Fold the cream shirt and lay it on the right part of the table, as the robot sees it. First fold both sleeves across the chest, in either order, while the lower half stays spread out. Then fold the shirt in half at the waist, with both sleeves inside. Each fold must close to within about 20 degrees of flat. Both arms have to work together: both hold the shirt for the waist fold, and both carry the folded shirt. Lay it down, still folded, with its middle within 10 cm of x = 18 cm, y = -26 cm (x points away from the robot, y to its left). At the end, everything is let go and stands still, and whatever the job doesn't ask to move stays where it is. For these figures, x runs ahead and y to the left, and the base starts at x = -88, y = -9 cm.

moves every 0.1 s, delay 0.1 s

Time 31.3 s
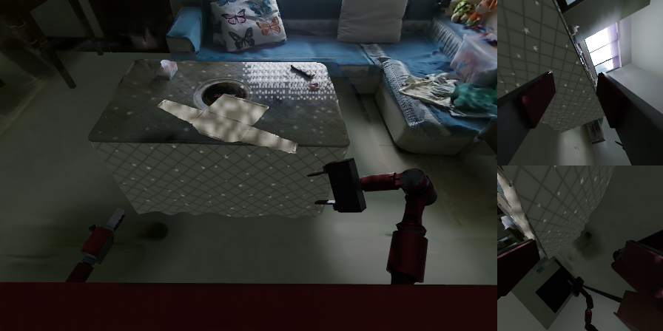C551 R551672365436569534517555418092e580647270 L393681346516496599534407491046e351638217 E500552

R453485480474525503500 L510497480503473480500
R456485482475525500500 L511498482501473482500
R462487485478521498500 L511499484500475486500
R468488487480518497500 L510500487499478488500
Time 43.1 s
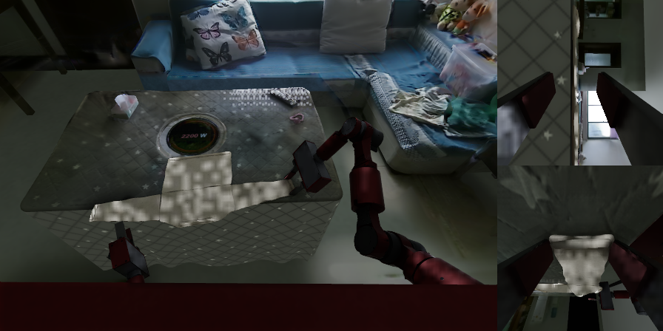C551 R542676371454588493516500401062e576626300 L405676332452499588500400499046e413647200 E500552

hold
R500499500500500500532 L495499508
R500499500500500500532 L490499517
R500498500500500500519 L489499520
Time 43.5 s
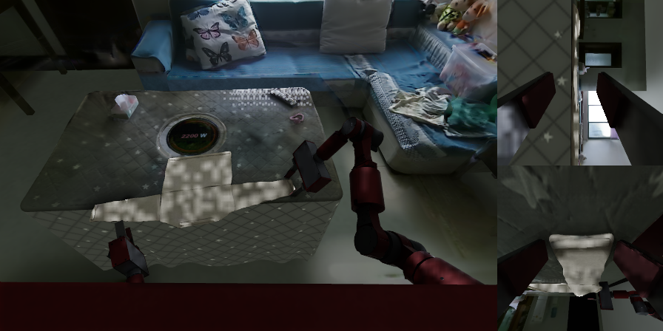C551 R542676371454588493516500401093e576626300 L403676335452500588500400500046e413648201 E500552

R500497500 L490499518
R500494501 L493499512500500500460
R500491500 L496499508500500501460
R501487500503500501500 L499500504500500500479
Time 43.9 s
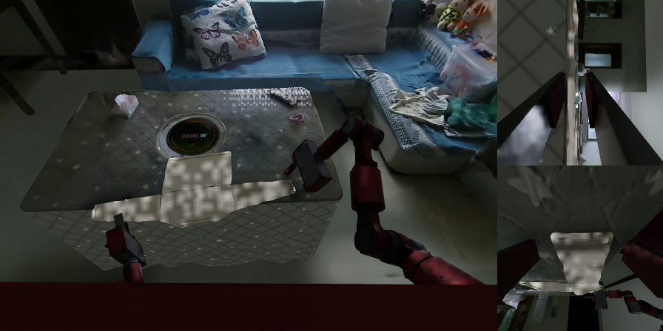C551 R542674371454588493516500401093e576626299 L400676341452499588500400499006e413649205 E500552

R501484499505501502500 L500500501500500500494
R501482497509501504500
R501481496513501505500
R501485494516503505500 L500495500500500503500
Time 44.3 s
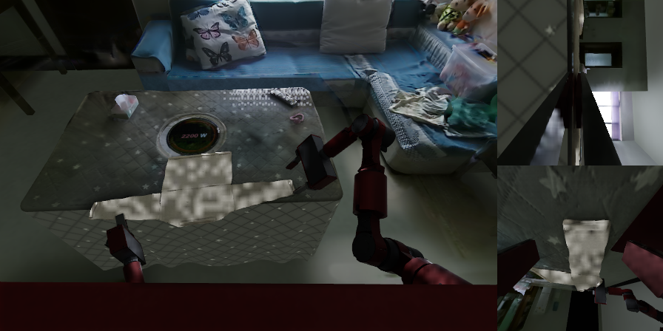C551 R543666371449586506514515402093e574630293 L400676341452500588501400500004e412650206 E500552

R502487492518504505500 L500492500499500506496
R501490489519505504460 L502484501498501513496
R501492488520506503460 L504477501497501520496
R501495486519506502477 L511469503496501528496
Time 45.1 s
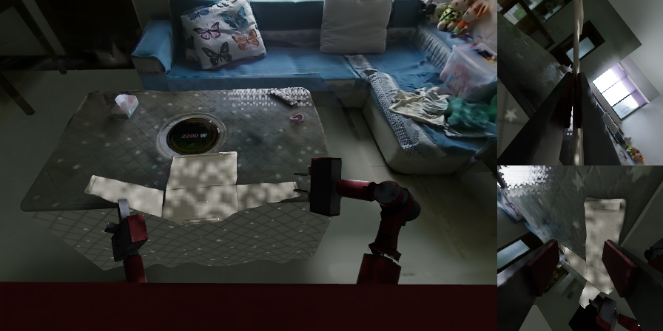C551 R545659362451561562495569428047e563644246 L414653346468476591573432508004e417649205 E500552

R499500482517511498500 L555471514496505541496
R498501480517512497500 L560479513498506541496
R499503479516513496500 L562485511498506540496
R498503479515513496500 L563494509499505540496
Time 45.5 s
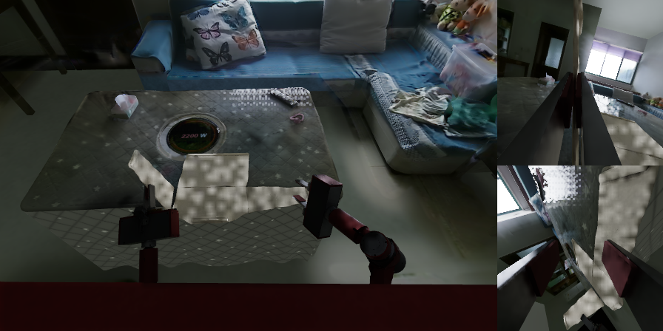C551 R545658355468543584489587452047e559640217 L439643351494468595599490503004e422649208 E500552

R498504479514514496500 L564500508500505541496
R498505479513515495500 L562509505501505542496
R498506479513515494500 L560516503502505542496
R498507479512515494500 L553523502502504542496
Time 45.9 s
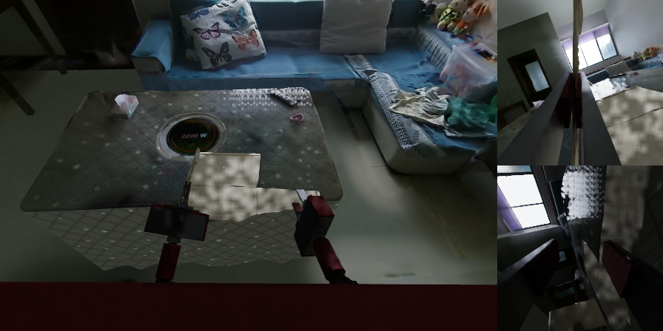C551 R543659347491524597487596475047e560635199 L467647354522472594585552496004e427649211 E500552

R498509480511516493500 L545528501502502541496
R497510481510517493500 L532529499502501536496
R497510482509517494500 L522528499502501531496
R498511486507516494500 L514524500502500525496
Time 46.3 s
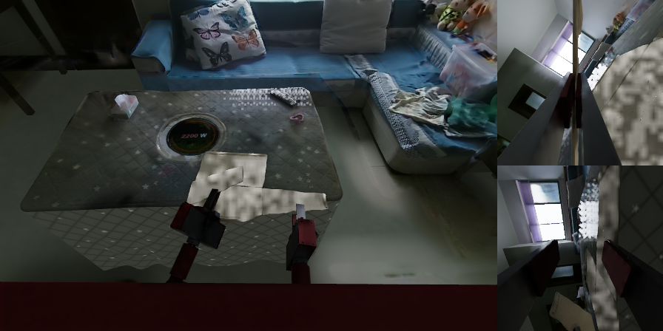C551 R543665338518509598493599492047e558633197 L482660353536486592543590497004e432648213 E500552

R499514489505515494500 L508520500502500519496
R500515494504512496500 L505513500501500513496
R500516498503510497500 L503507500500500508496
R501514503502506498500 L501502500500500503514
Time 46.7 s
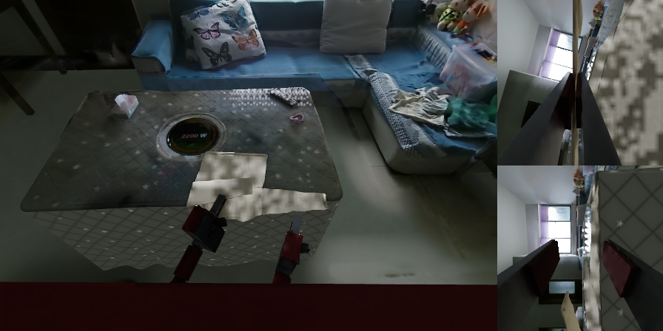C551 R543672334537501593500600499047e552633205 L485666353539492592523597499004e434648213 E500552

R502510506501503499500 L500498500500500501512
R503508506 L498498495
R502506506 L497499491
R501503504 L493502481
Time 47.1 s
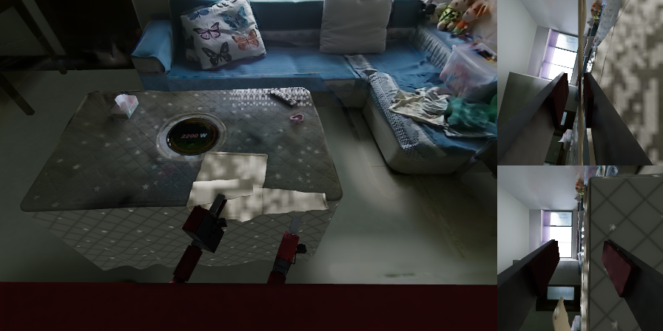C551 R544675337540500592501600500047e551635211 L484665352538493592522597498016e434647210 E500552

R501501503 L488503472
L486504466
L486503463
L490503473
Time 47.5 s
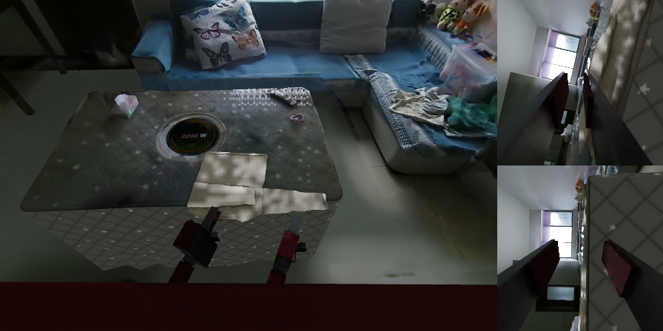C551 R544675338540500592501600500047e551635212 L478667338538493592522598498016e430645201 E500552

L494502483
L497500492
L499501498
hold
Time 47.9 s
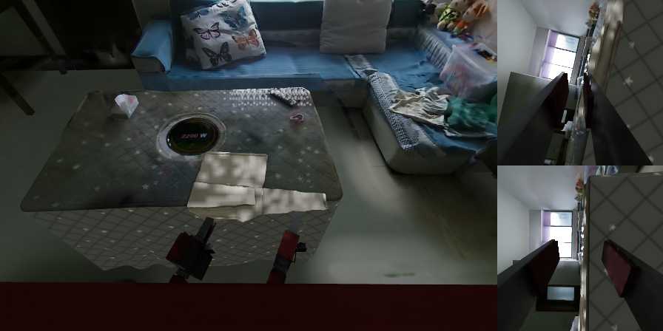C551 R544675338540500592501600500047e551636213 L477668334539493592522598498016e427643195 E500552

hold
R502500509
R503500518500499499500
R504499521
R505499522500498500500
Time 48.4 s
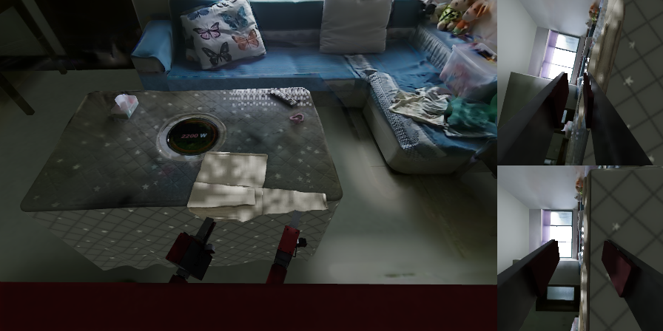C551 R545675344539499592501600500047e552637216 L477668334539493592522598498016e427643195 E500552

R505499519
R505500515
R503500510500500500460
R501499506500500500460
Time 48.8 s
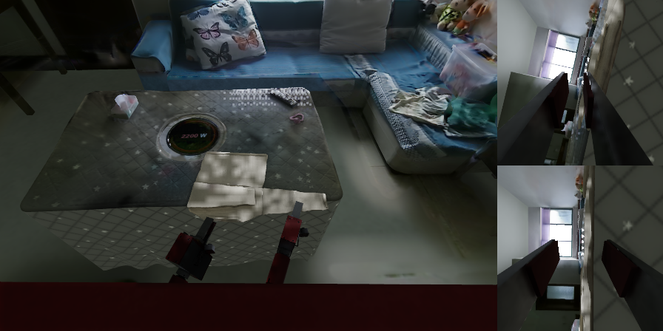C551 R547675350538499593501600500022e553639220 L477668334539493592522598498016e427643195 E500552

R500499502500500500479
R500499500500500500493
hold
L500499499
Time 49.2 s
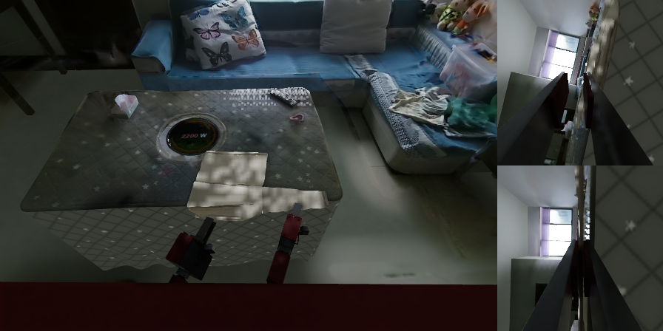C551 R547675351538500593501600500004e553639221 L477668334539493592522598498016e427643195 E500552

R500496500500500497500 L499499498
R500493500500500494497 L499500498
R499485500500500487497 L498499498
R498477501499499480497 L498500496
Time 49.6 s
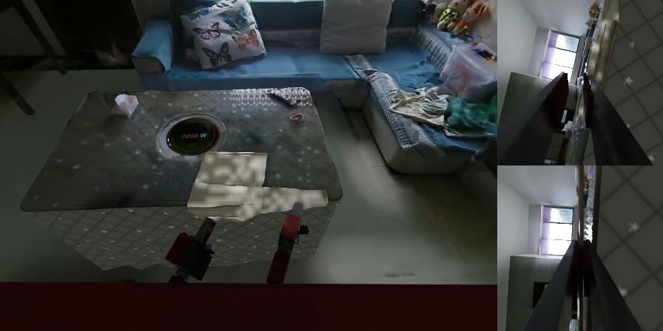C551 R547672351537496593512599500004e553639221 L476667333539493592522598498016e427643195 E500552

R494470502498499472497 L497501496500499501500
R490464502499499466497 L496501496500498502500
R483461503499498463497 L495502496500498502529
R477461504499498459497 L495502496500498502529
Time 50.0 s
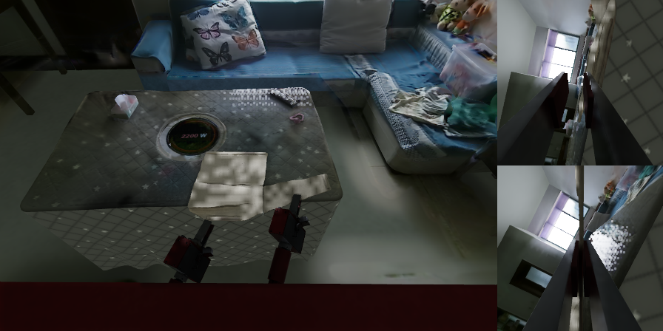C551 R543658352530481594559580497004e553638219 L475668331537494593520598498039e428642193 E500552

R471467505499498458497 L495503497500498503506
R467472505499498459497 L495503497500498503500
R463479504500497459497 L495503497500498503500
R459485504500497458497 L496504498500498503500
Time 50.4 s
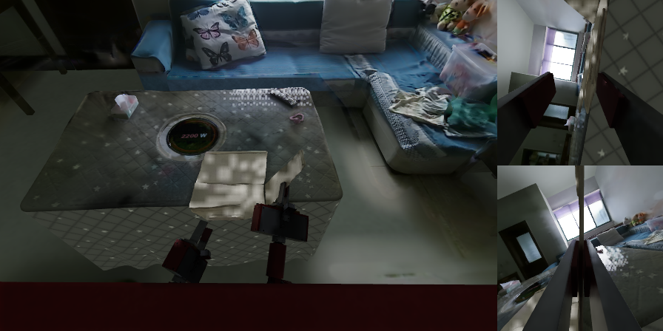C551 R529645354510469595596528499004e553638218 L473670330535496594516599499045e429640191 E500552

R458494503500498458497 L495504498500498503500
R458501502501498458497 L495503498501498503500
R459509501501497458497 L495504499500498504500
R460516501501497458497 L495505500500497504500
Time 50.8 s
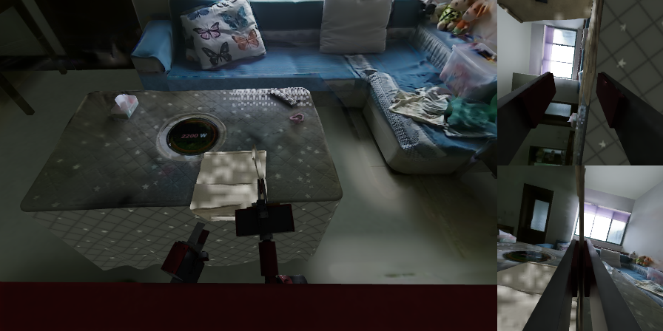C551 R510646355486471595593463502004e553639220 L470671329532496595511599500045e432639190 E500552

R464523500501498459497 L496504500500497503500
R468528499502499460497 L496504500500498503500
R475529499502499465497 L496505501500498504500
R481527500501500470497 L496505502500497504500
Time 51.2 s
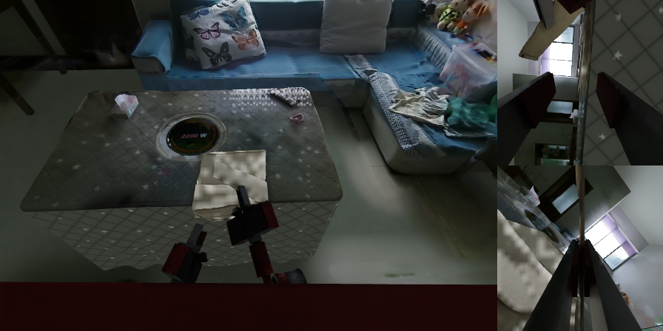C551 R496657355469482593555416502004e553639222 L468674330528498596505600500045e435638190 E500552

R487523500501500476497 L497504503500497503500
R491519500501500482497 L498504504500498503500
R495513500500500487497 L500502505
R497507499500500493497 L501501505500499501500
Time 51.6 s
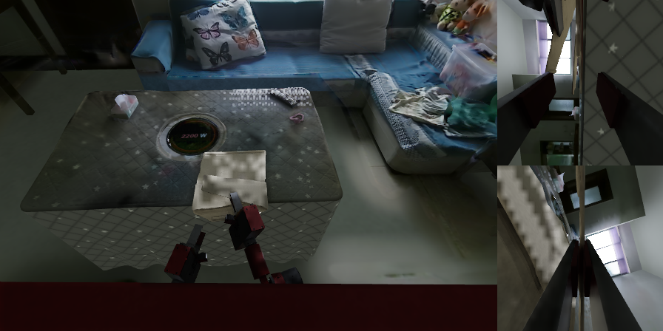C551 R492666355465491593529404502004e552639223 L468676331525500597501600500045e438637191 E500552

R499501500501500496514 L501500504
R500497500500500498513 L501500504
R502498495 L501500503
R503500491 L501499502501499501500
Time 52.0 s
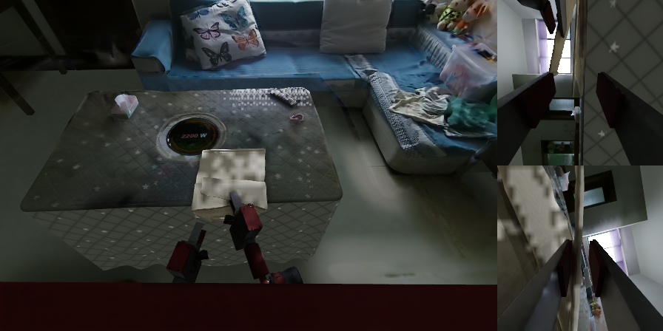C551 R492665355465492593525403501017e552638221 L468676332525500597501600500045e440637193 E500552

R507502481 L501499502
R511503471
R513504466
R514504464
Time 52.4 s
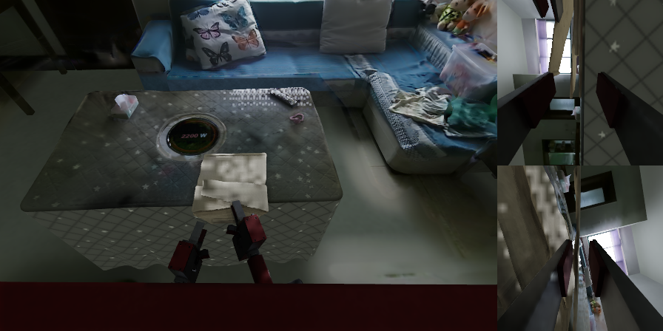C551 R496666344465492593525403501017e554638213 L468676333524499597500600500045e441637193 E500552

R510503473
R506502483
R503500492
R501500498
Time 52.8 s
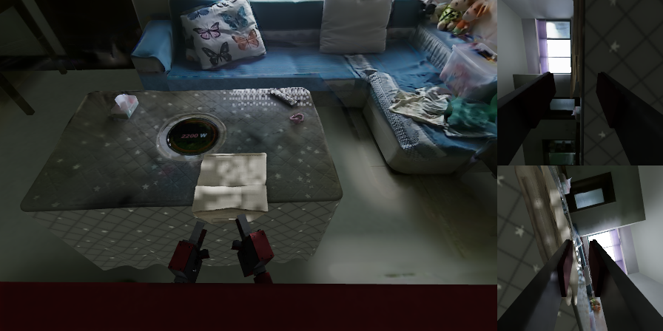C551 R499667335465493593525403502017e557637204 L468676333524499597500600501045e441637194 E500552

hold
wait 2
R504499496500499501500 L503500508
R509499491 L507500517
R521499484497495510500 L507499519
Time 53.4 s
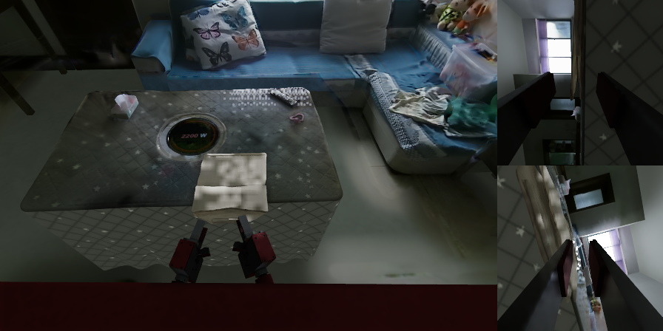C551 R501666334464492593526403501017e563638202 L470676336524499597500600501045e442638196 E500552

R532499480494491520500 L505498517500501500500
R536502483493488526500 L503499512500501500460
R535502488491486531500 L502500507500500500460
R534501494490485532540 L501500503500500500480
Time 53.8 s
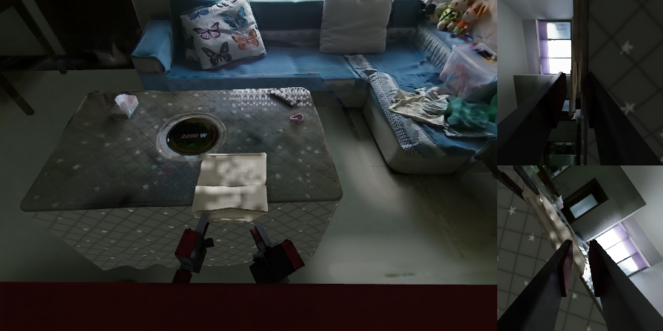C551 R515667326453486587561424520017e585645200 L471676342525499597500600501005e443640200 E500552

R533500498489485532540 L500500501500500500495
R533499503488485531519
R532498506487485531500
R532495510485485531500 L500496500
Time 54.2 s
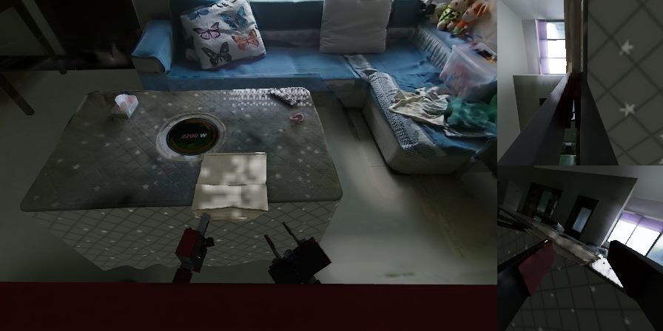C551 R528666327444474579582469549060e611650210 L471676342525499597500600501003e443640201 E500552

R532493513483485530500 L500492500
R534490517481486528500 L500484501501503500497
R534488521480485527500 L501478501502505501497
R534485524479484525500 L500474504506511503498
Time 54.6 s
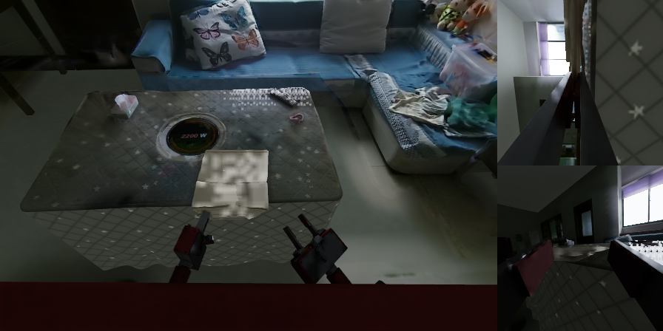C551 R542663333439470573569524568060e631649223 L472670343528497596499600503003e435643202 E500552

R535482527477484524500 L501470507509517503498
R535480530476484522500 L501472510511520504498
R533478532476483520500 L502476512512521505498
R529477532478485518500 L503479514512521505498
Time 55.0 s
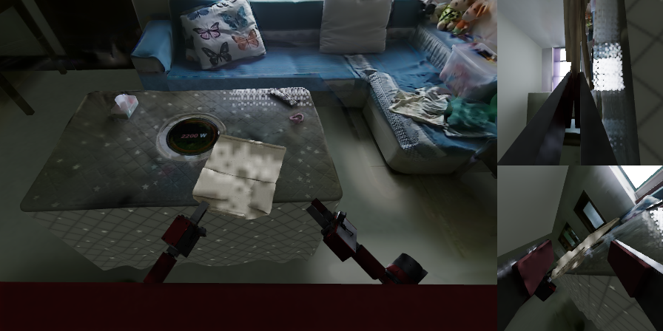C551 R556654345431473567533570563060e652642239 L472658346554486583497598518003e408650213 E500552

R525478532481486515500 L505480516512520505498
R516480529484488512500 L506482516511518505498
R510481527487490509500 L505484515510517504498
R504486522491494506500 L505486512508513503498
